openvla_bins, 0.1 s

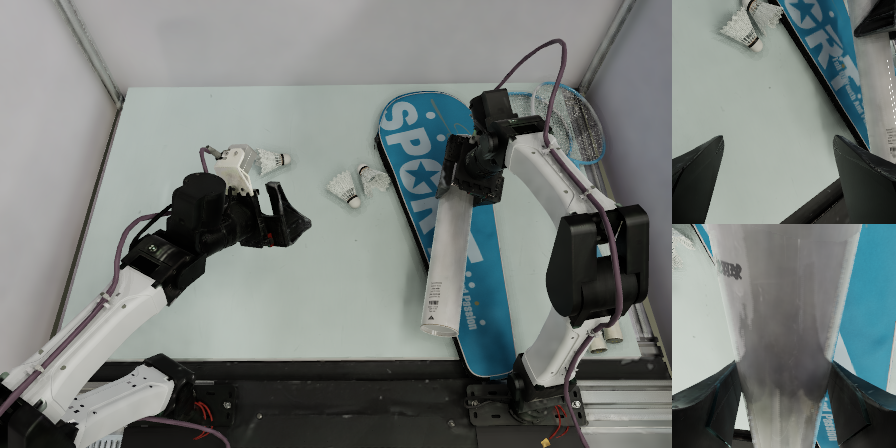R 233 -56 989, -13 17 98, 96 26 8, 64. L -88 -8 860, 57 -36 73, 80 5 -60, 86. Camera 947, -2 -51 -86

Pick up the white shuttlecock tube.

120 129 128 128 127 131 142 132 131 131 122 128 130 255
